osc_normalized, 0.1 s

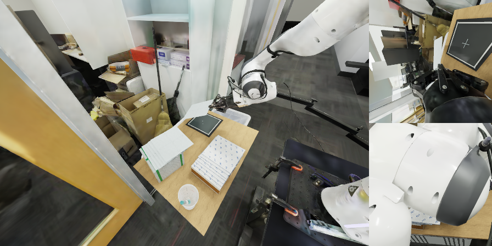R 649 -208 249, 84 17 -51, -50 -9 -86, 4. Camera 389 406 753, 44 -56 -70, -81 -58 -5

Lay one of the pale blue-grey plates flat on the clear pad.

[-0.023, -0.067, -0.133, -0.004, 0.001, -0.059, 0.99]
